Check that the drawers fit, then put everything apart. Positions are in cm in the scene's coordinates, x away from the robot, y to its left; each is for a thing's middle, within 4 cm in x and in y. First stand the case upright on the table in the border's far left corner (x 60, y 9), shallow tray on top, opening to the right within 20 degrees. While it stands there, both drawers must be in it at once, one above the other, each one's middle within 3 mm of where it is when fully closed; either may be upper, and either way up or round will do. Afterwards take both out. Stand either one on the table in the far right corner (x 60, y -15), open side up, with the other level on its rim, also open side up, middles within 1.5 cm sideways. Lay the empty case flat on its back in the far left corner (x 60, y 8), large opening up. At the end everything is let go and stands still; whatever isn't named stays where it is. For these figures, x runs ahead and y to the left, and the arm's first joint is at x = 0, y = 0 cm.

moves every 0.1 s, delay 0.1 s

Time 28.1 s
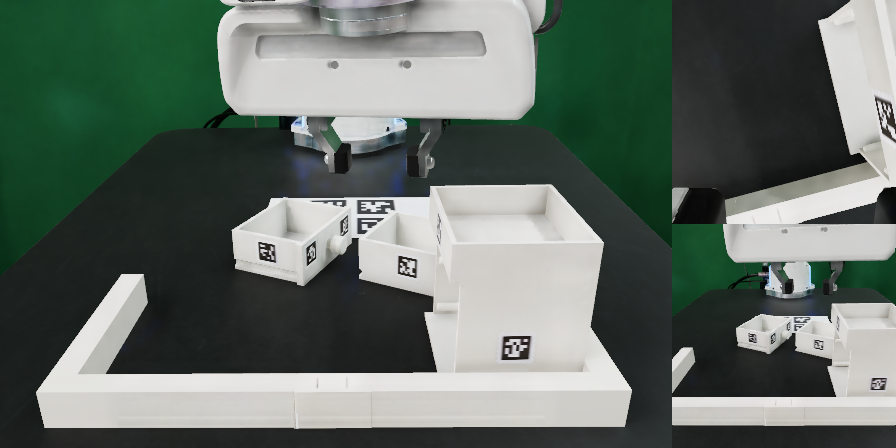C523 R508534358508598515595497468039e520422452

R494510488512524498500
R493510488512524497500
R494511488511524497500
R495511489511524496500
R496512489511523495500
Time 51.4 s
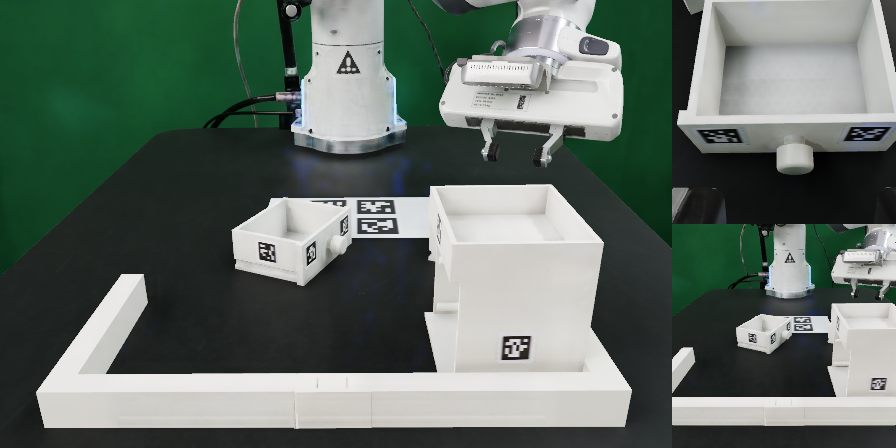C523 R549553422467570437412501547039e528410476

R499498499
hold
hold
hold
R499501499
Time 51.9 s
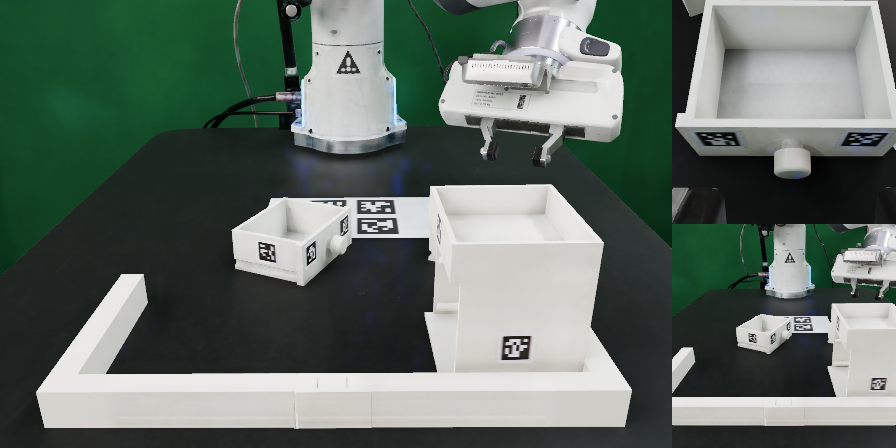C523 R549553422466569436411499546039e529410475

R499502498
R498507495
R497511493
R495518490
R493524487
R493528485
R493528485
R494524487
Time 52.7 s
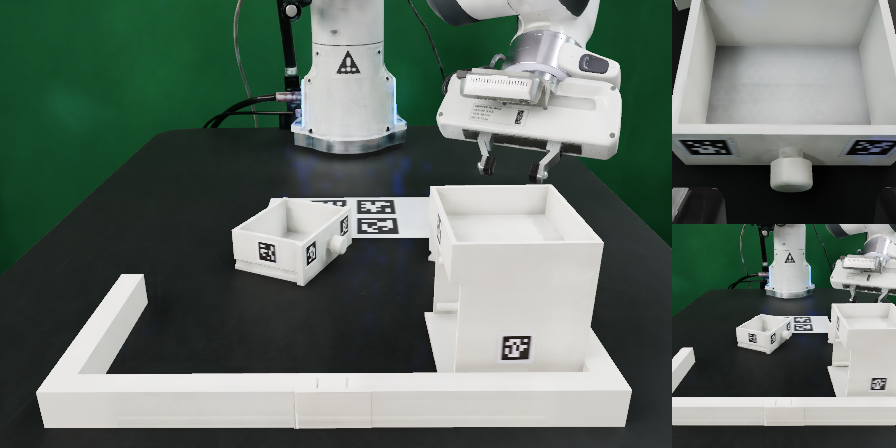C523 R548558419465569437411497546039e532413471

R494521488499500497500
R495517489499500497500
R494515490499499497500
R495511492499499497500
R495510493499499497500
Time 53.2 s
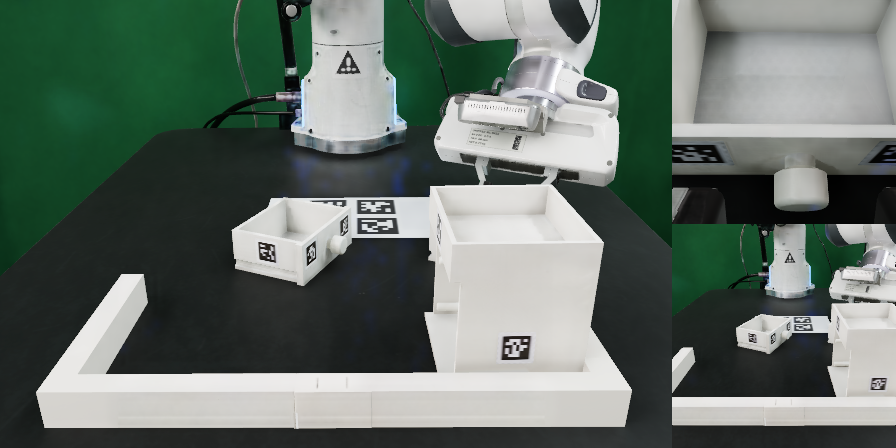C523 R547564417464569437412497546039e535417466

R495511493499499497500
R495510494499499497500
R495510494500500497500
R495510494500500496500
R495509494500499496500
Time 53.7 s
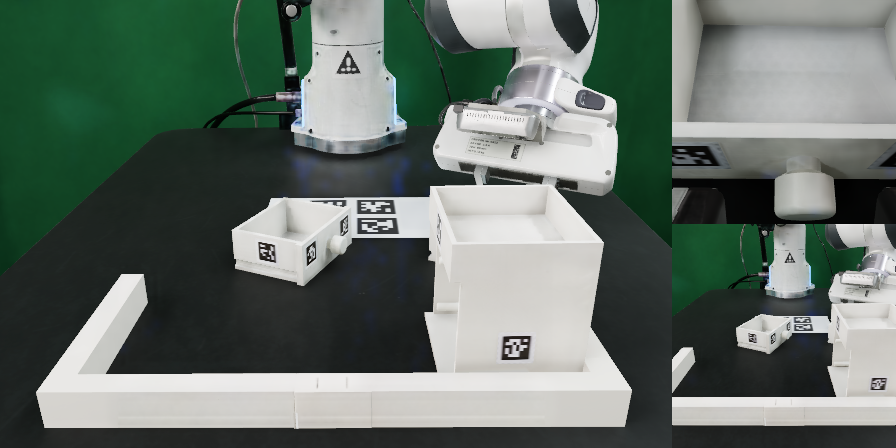C523 R547566416464569437412497546039e536419464

R495508495499499496500
R495506496500499497500
R496505497500500497500
R496504496500500497500
R496504496500500497500
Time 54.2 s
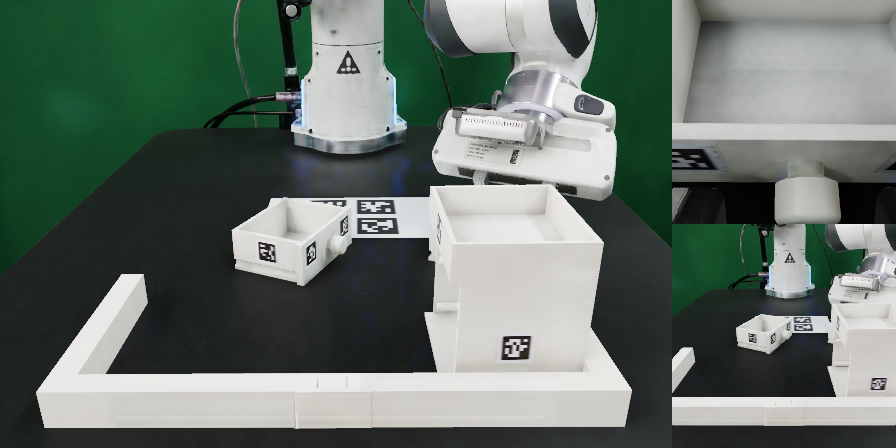C523 R546567415465569436412498547039e537420463

R497504497500499497500
R498504499
R500503500
R502501501
R503500501
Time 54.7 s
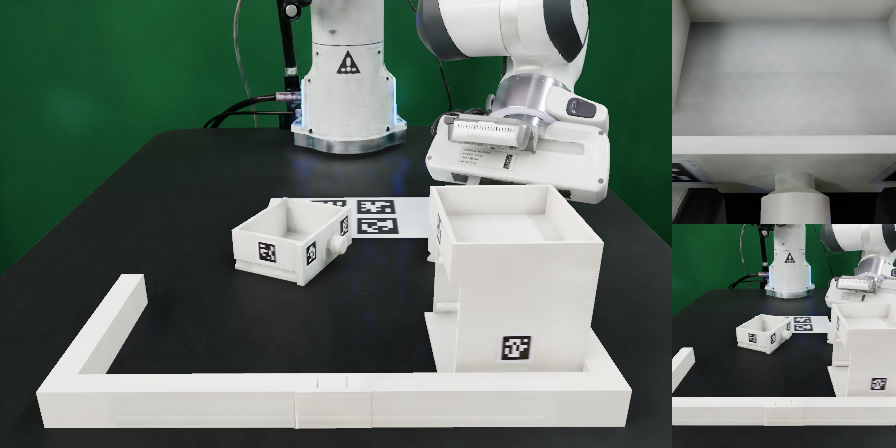C523 R545568415466569436411499546039e536421462

R502499501
R502499501
hold
hold
hold
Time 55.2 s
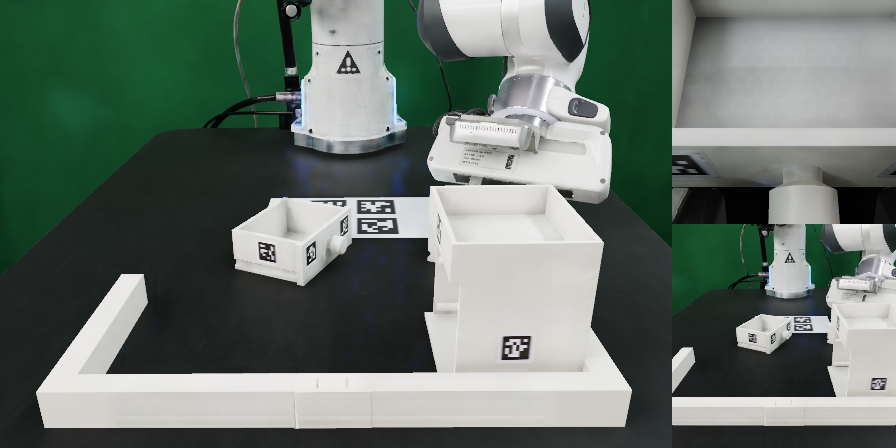C523 R546568415467570436411500546039e536421461

hold
hold
R499499500500500500460
R499499500500500500460
R499499500500500500476
R499499500500500500482
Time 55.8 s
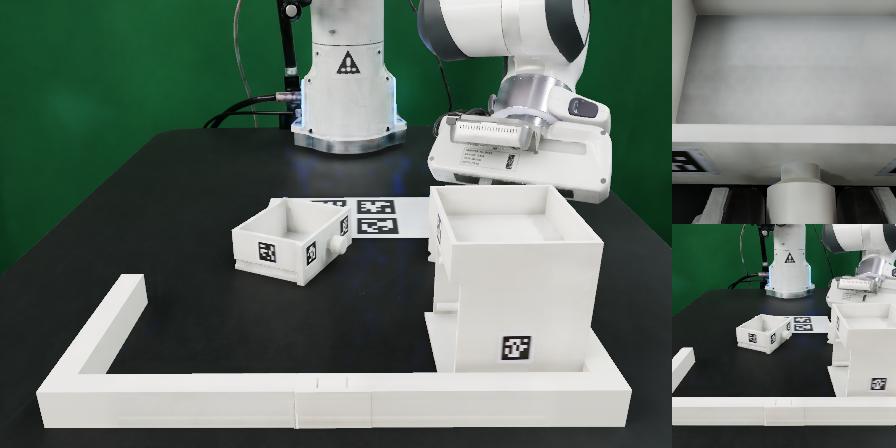C523 R546568415467570436411500546018e535420462

R499499500500500500482
R499499500500500500482
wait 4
R499496500
R499493500
R497487500500503500490
R496481500500505500490
R492474501500510500490
R488469503500515501490
R484467505501519501490
R481467507501522502490
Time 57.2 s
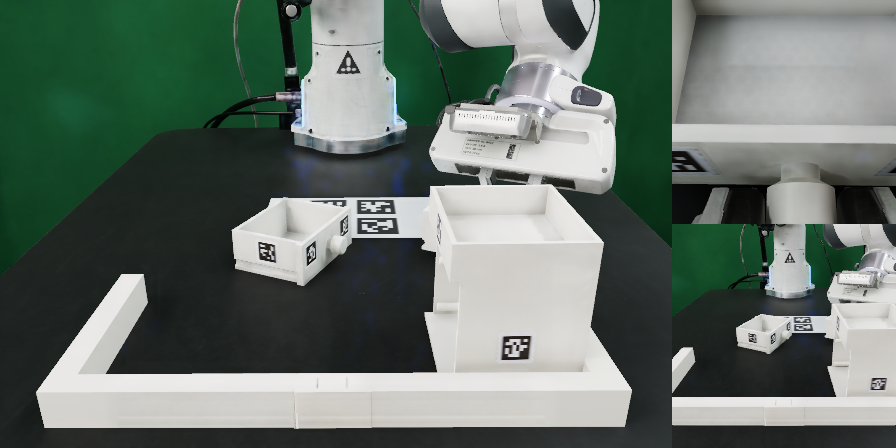C523 R544562413459570441419502558018e533417465

R478469507501525502490
R476471508501526502490
R476473507502527502490
R477475507502527502490
R479477507502527502490
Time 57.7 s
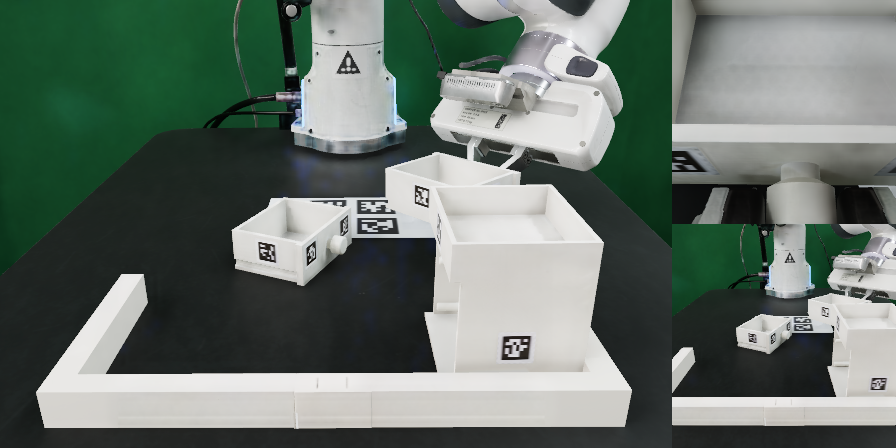C523 R536554413442569457443502582018e528412469

R481479506502527501490
R483481505502527501490
R485482502503527501490
R487483500503527501490
R488484499503527501490
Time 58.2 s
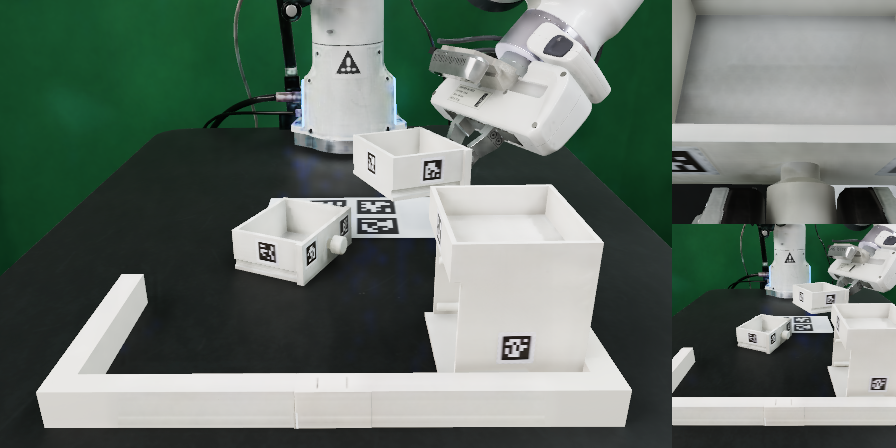C523 R529548414431569479474503596018e525411471

R489486499503527500490
R489487499503527500490
R490488499504527499490
R490488499504527499490
R491490498504527499490
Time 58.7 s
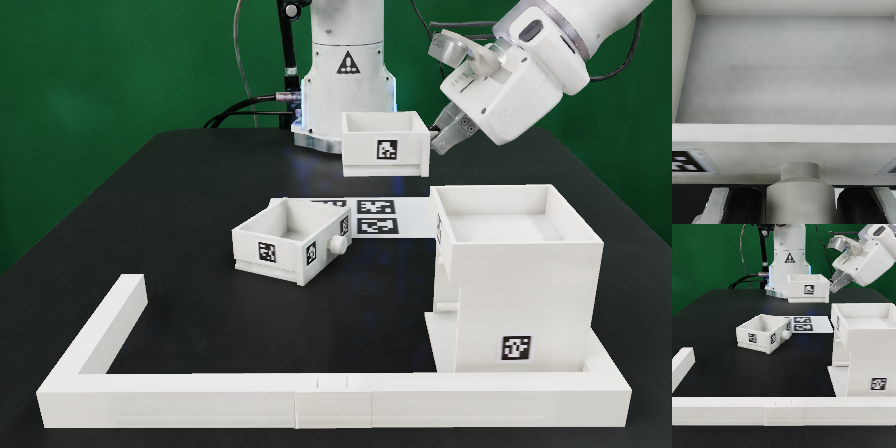C523 R523544412428569503507504600018e523410470

R492491498504527499490
R493493498504528499490
R494494497504528499490
R495496497504529499490
R496499496503529499490
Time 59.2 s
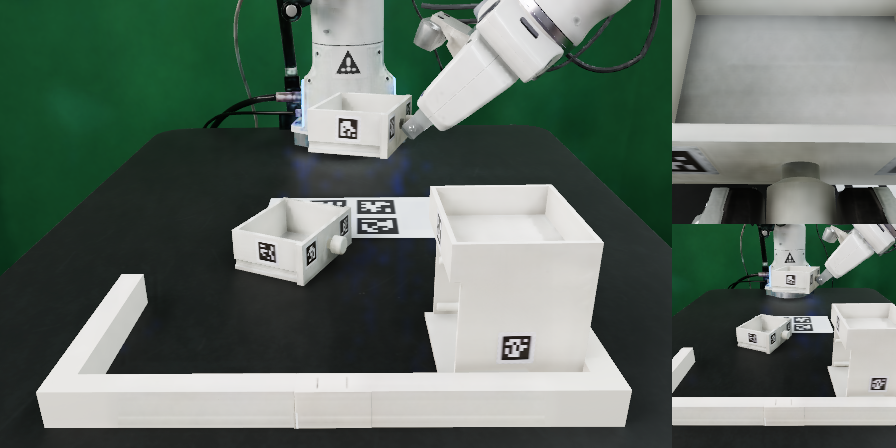C523 R518539411434570526539503592018e520411468

R497501495503529499490
R497501495503529499490
R498502494504529499490
R499501494504530499490
R500502493504530499490
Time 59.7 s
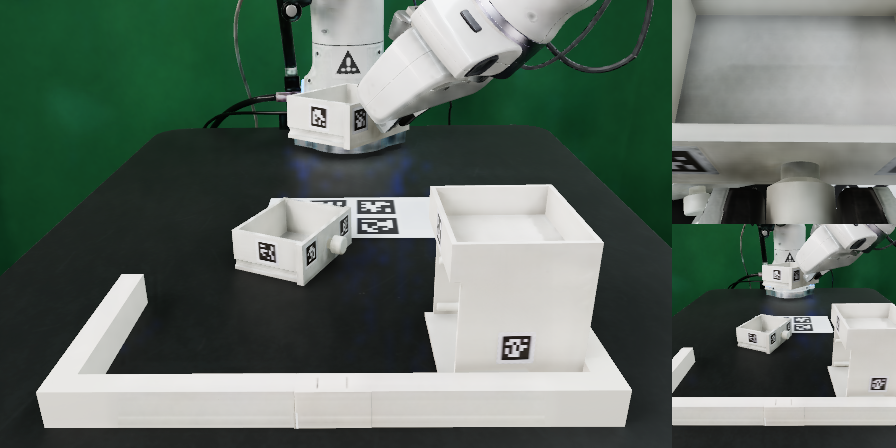C523 R513538409445570545565503576018e518413464

R500502492503530499490
R501502491503529498490
R501502491503529498490
R502502490503529498490
R502502489503529498490
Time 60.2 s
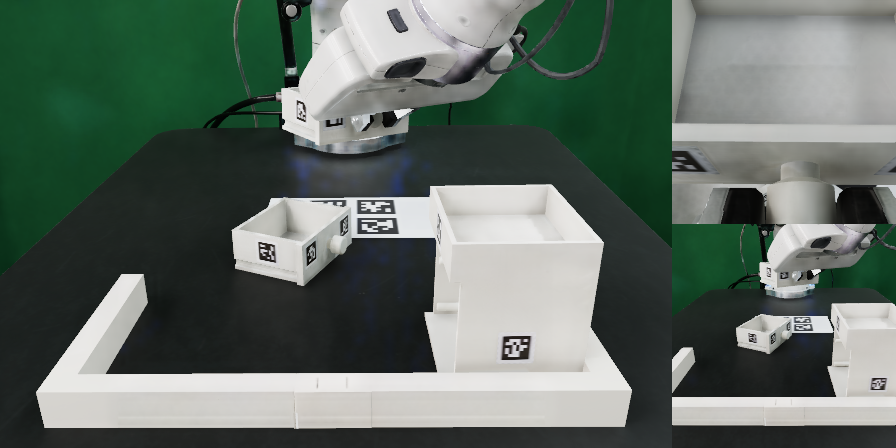C523 R508537406465571561589504546018e515416459

R503503488504529497490
R503504488504529497490
R503504487503529497490
R503504486503529497490
R503504485503529497490
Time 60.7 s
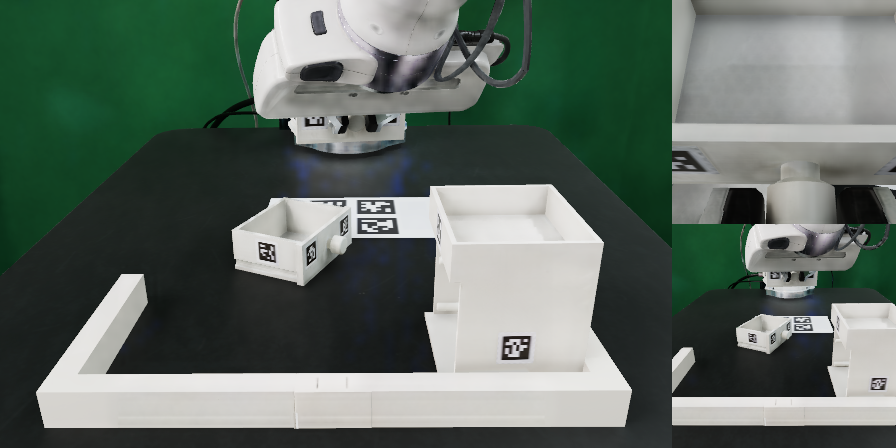C523 R504538403486571569599503517018e511418455

R504503484503529496490
R504504483502529496490
R504505482502529496490
R503505482502529496490
R503505481502528496490
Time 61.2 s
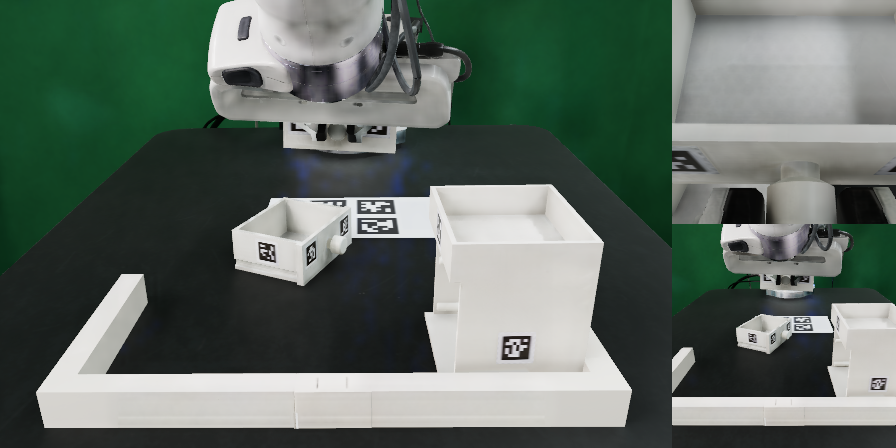C523 R500539398513572568598503478018e506421451

R503505480502528496490
R503505479502528496490
R503505479502528495490
R503506478502528495490
R502507477501528495490
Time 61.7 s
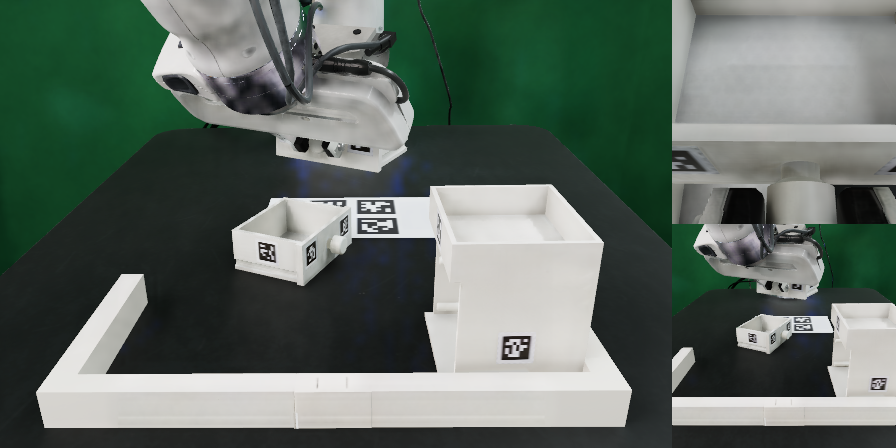C523 R496540394534572561586503450018e502423449

R501508475501528496490
R501509474500528496490
R500509473500528496490
R500510472500528496490
R499510471499528497490
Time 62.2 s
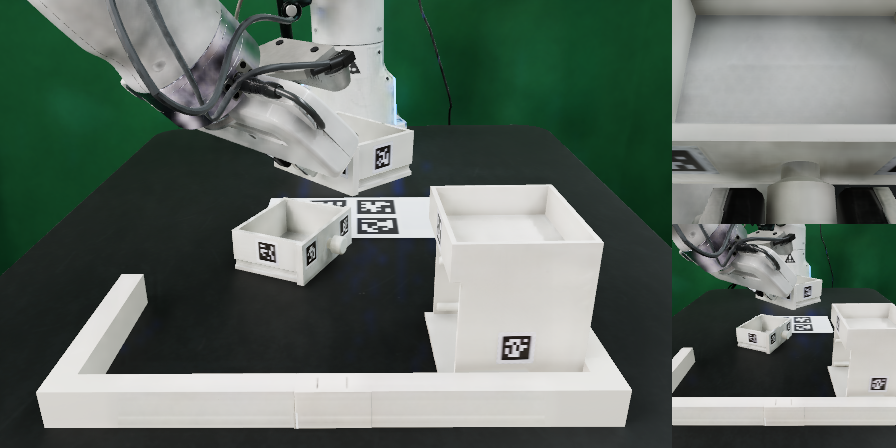C523 R492543388553571547564502423018e498425447

R499512470499528497490
R498513469499528497490
R498514469499528496490
R497515469499528496490
R496516468499528496490
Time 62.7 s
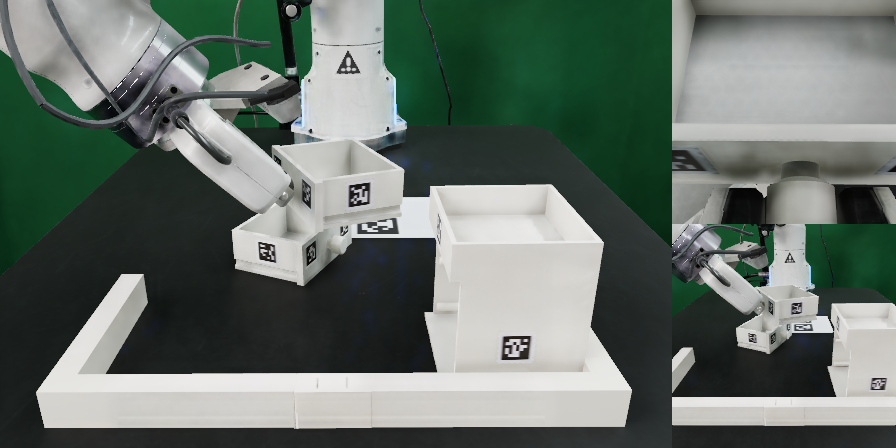C523 R487547380565571525534502406018e494428445

R495517468499528497490
R498518465499526497490
R502519463499524497490
R511522461499520497490
R518523459498516497490
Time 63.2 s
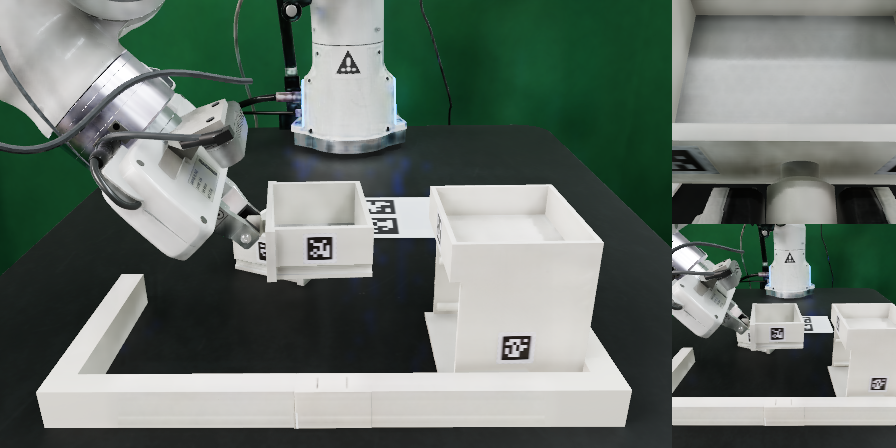C523 R483553372570572504504502400018e492431443

R519519466498511497490
R521518470498507496490
R520516473498505496490
R520515475498504497490
R519514476498503497490
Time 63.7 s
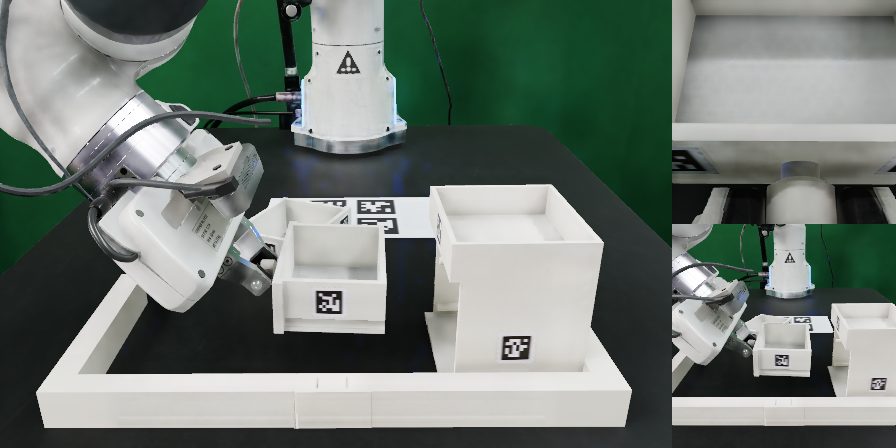C523 R487559365570571498496501400018e492436439

R517510479498503497490
R516509482498503497490
R516509483498503497490
R516509484498503497490
R517510484498502497490
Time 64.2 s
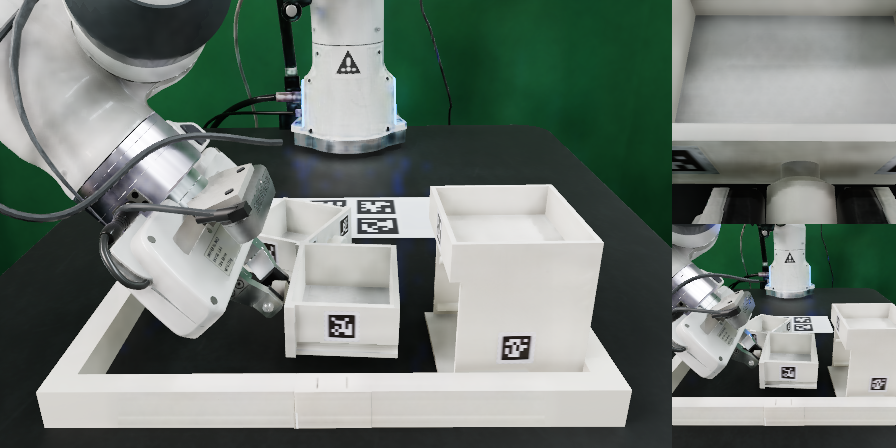C523 R490562363570571498495501400018e492439437

R516509485498502497490
R516508485498502498490
R515508486498502498490
R514506486498502498490
R514505487498502497490
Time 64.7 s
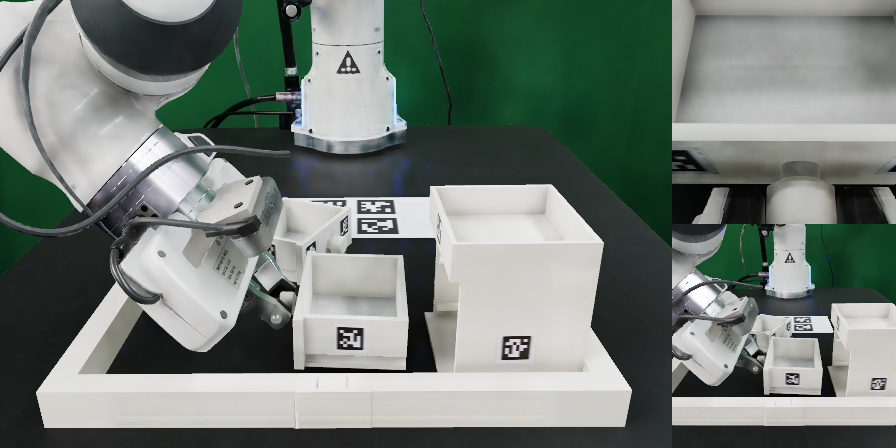C523 R491564363570571498496502400018e492440437

R513504487498503497490
R513503487498503497490
R513503487498502497490
R512503487498502498490
R511503489
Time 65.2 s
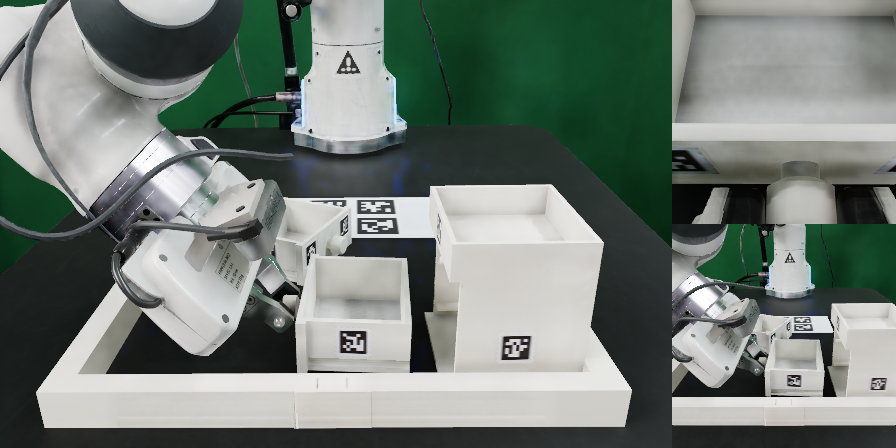C523 R492564362571570496494501400018e493440436

R508503493
R504502496
hold
R497499500
R496498501
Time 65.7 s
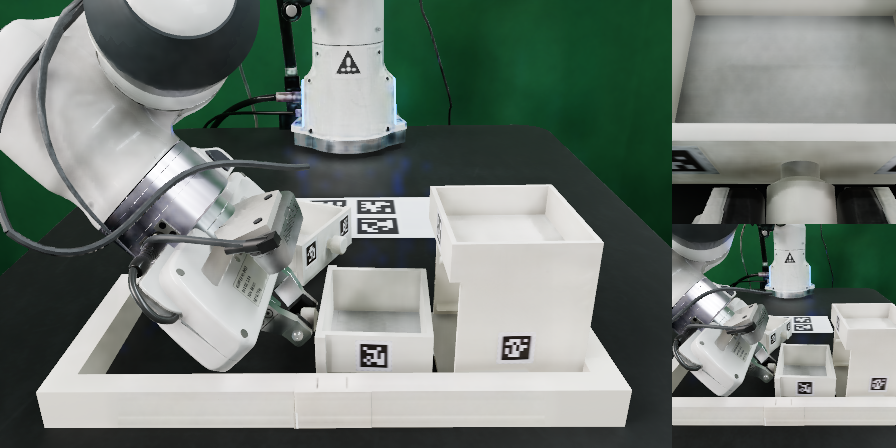C523 R494566359572570495493500400018e494442435

R497498501
R499498502
R501498502
R501498501
R501498502
R501498502
R501498502
R502499502
R503499502
R505500502
R507501502
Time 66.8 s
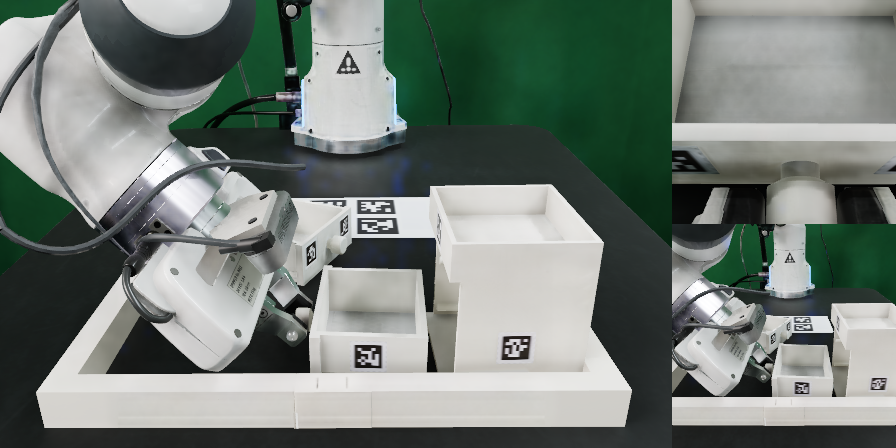C523 R494566359571570496494500400018e494442435

R508501502
R508502502
R508503502
R507504503
R506505503
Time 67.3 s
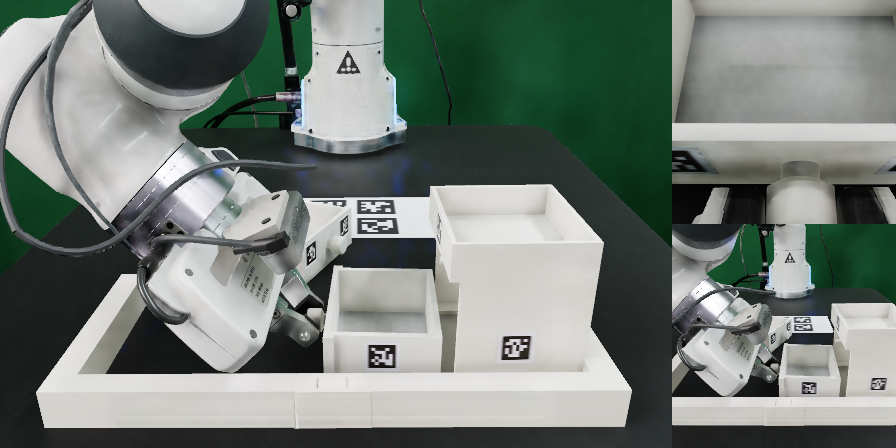C523 R497566359572570496494500400018e495442435

R505506504
R504506504
R503505505
R502505505
R502505506
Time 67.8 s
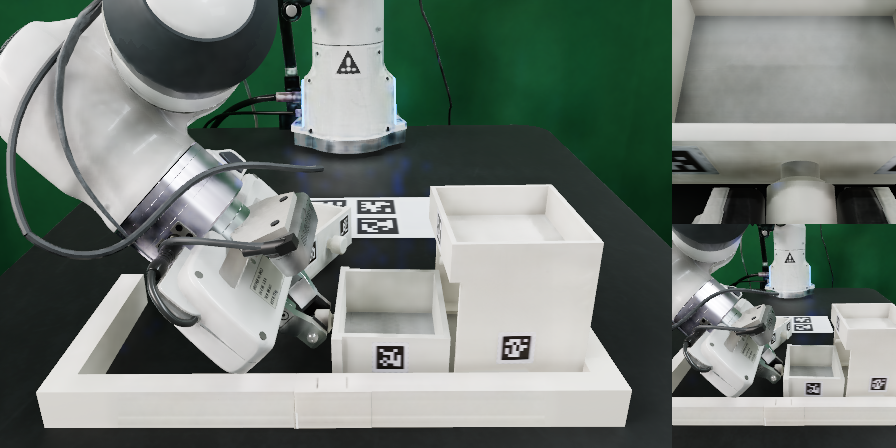C523 R498566360572569496494500400018e495442435

R502504506
R502504506
R502503506
R503503505
R503502504499500500490
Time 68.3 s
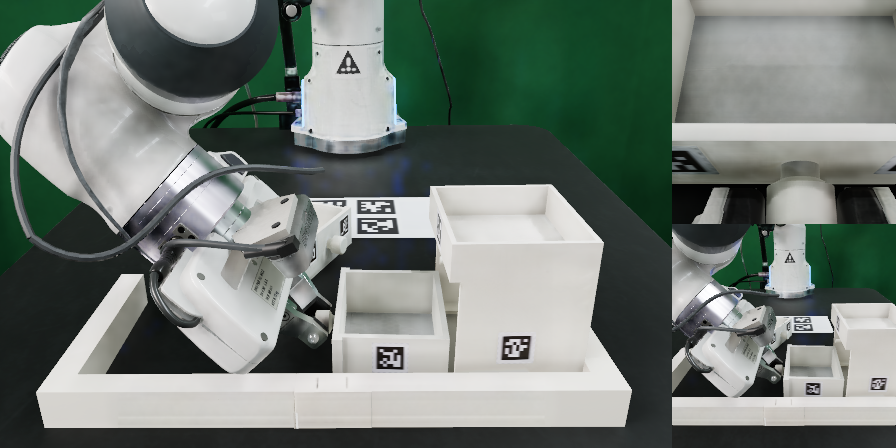C523 R498567360572569496494501400018e495442435

R504502503
R504502503499499500490
R504502502
R504502502
R504502502499499501490
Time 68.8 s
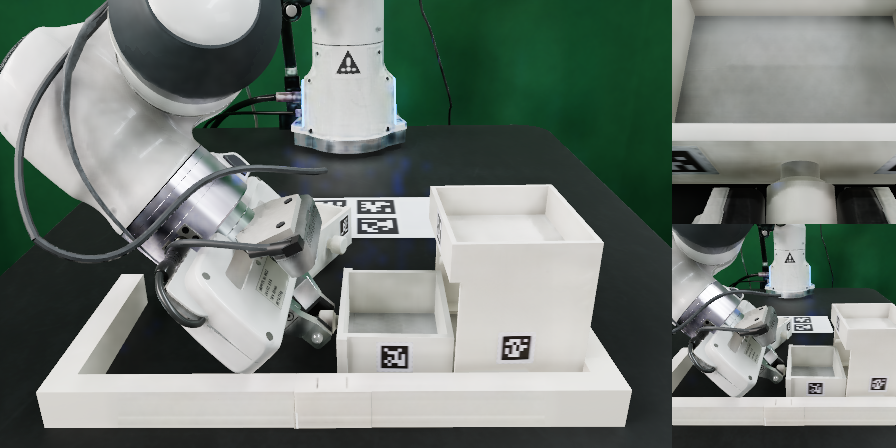C523 R499567360572569496495500400018e496442435

R504502501500498501490
R505502500
R505502500500497501490
R505502499500497501490
R506502499500497501490
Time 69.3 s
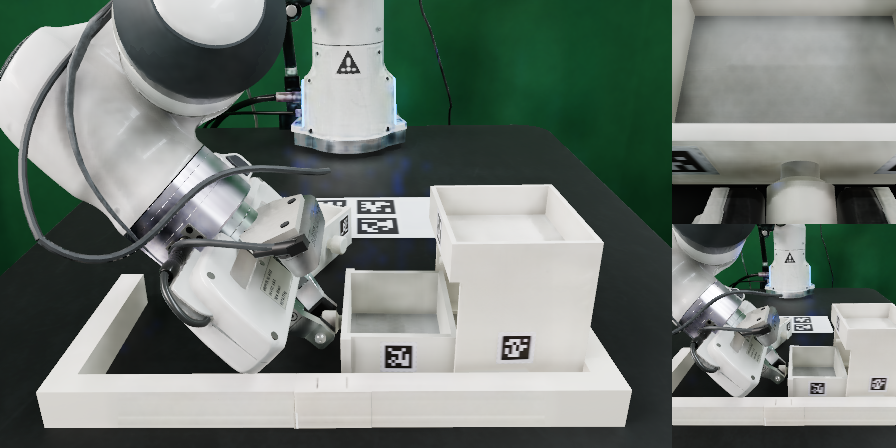C523 R499567360572569497496499400018e496442435

R507502498500496500490
R508502497501496500490
R510502497501496500490
R510502497501496500490
R511503497502496500490
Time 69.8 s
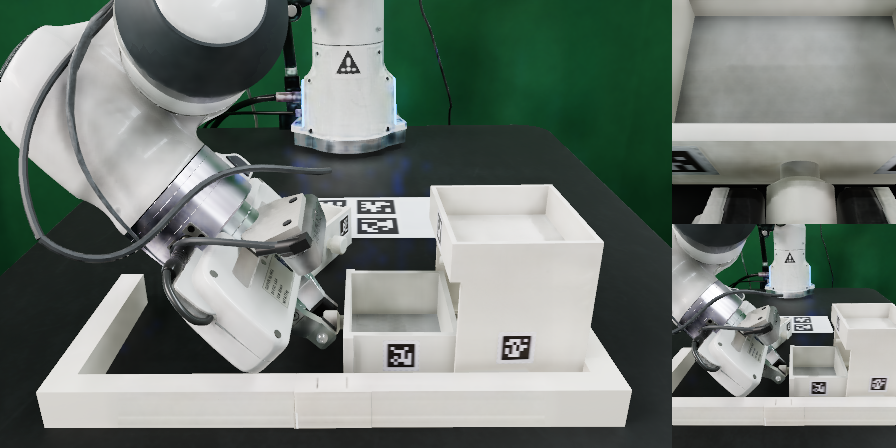C523 R500567360572569497497498400018e496442435

R511503497502496500490
R511503497502496500490
R510503498502496500490
R510503498502496500490
R509503499502497500490
R509503499
R509504500
R509504500
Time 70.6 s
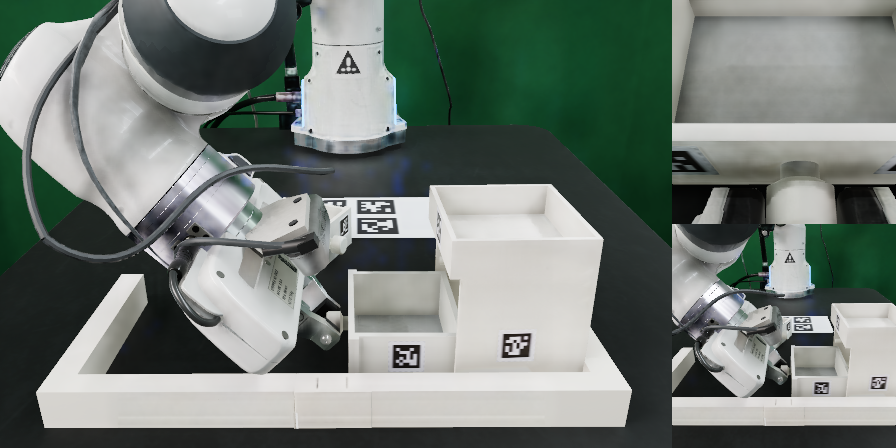C523 R500566359571570498500498400018e496442434

R508504500
R508504500
R508503500
R507504500
R507504501
R507503501
R507503501
R506503501
R506503501
R506503501
R506503501
R505503501
R505503501
R505503501
R505503501
R505503501
R505503501
R504503501
R504503501
R504503501
R504503501
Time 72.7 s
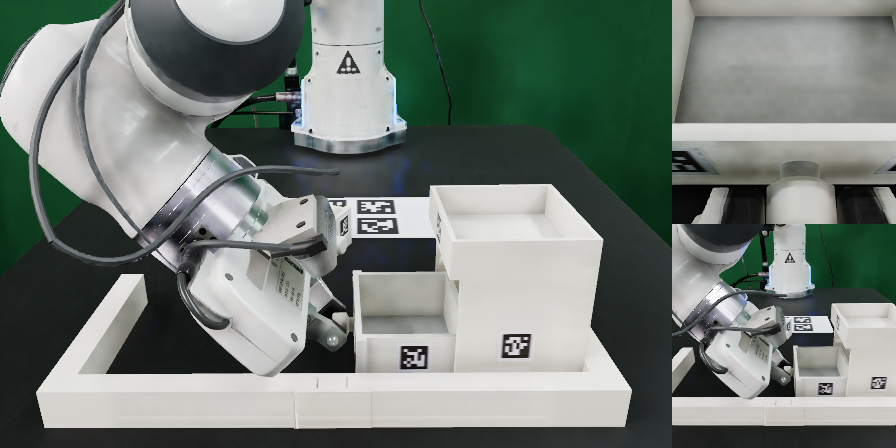C523 R501567359571570499501498400018e496443434

R504503501
R504503501
R503503501
R503503501
R503503501
R503503501
R503503502
R502503502
R502503502
R502503502
R502502502
R504502502501501500490
R506501502501502500490
R508501502
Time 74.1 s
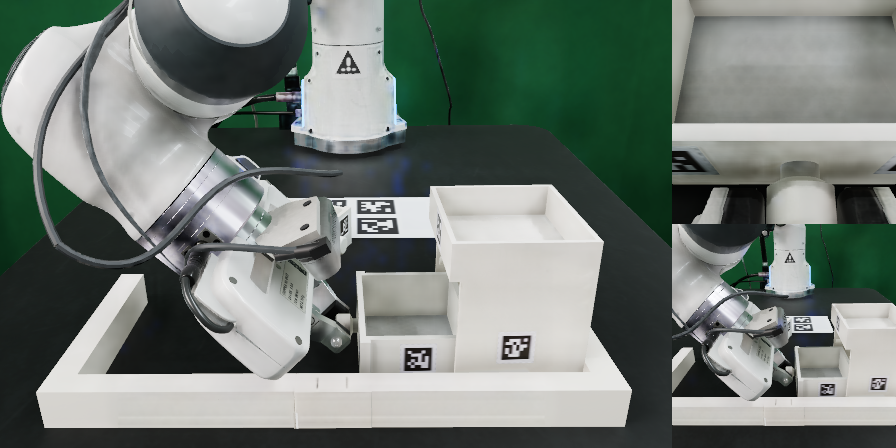C523 R502567359572570500500499400018e497443434

R510501502
R512501502
R514501502
R514501502
R514501502
R514501502
R514501502
R515501502
R515501502
R515501502
R515501502
R515501502
R515501502
R515501502
R515501502
R516501502
R516501502
R515501502
R515501502
R515501502
R515501502
R514501502
